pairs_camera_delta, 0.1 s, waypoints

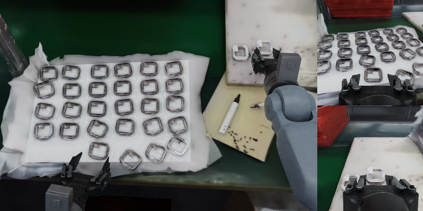R 291 -152 1109, 4 -53 85, 100 4 -2, 43. L -152 123 957, 15 -47 87, 98 16 -8, 65. Camera 989, 0 -44 -90

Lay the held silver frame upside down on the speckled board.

R: position x=+0 y=+5 z=+10 rotation rx=+0.2 ry=+0.1 rz=+0.2 grip=-14 | L: position x=+3 y=-6 z=+20 rotation rx=+0.0 ry=+0.1 rz=-0.4 grip=+1
